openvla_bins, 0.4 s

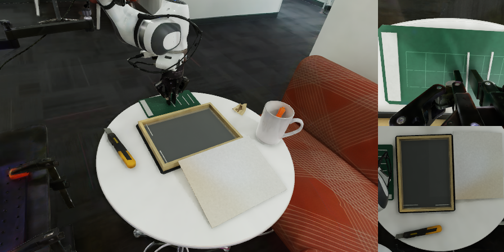R -68 -96 893, -9 74 67, 86 -28 43, 18. Camera 551, 9 -74 -67

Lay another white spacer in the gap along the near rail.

128 127 128 128 128 128 51
